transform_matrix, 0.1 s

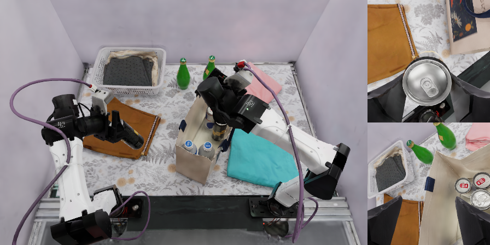R 316 -56 339, 92 -7 -38, -27 -82 -51, 74. L 206 259 266, 56 -56 -62, -49 -82 30, 57. Camera -193 39 971, 52 0 -86, 0 -100 -1
right matrix: 0.280 -0.272 0.921 0.316 -0.572 -0.817 -0.068 -0.056 0.771 -0.508 -0.385 0.339; gripper: 0.074
left matrix: 0.673 -0.486 0.557 0.206 -0.133 -0.821 -0.556 0.259 0.728 0.300 -0.617 0.266; gripper: 0.057

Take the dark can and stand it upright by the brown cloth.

right matrix: 0.369 -0.427 0.825 0.301 -0.391 -0.877 -0.279 -0.079 0.843 -0.220 -0.490 0.283; gripper: 0.075
left matrix: 0.635 -0.611 0.473 0.178 -0.351 -0.773 -0.528 0.261 0.689 0.169 -0.705 0.234; gripper: 0.016
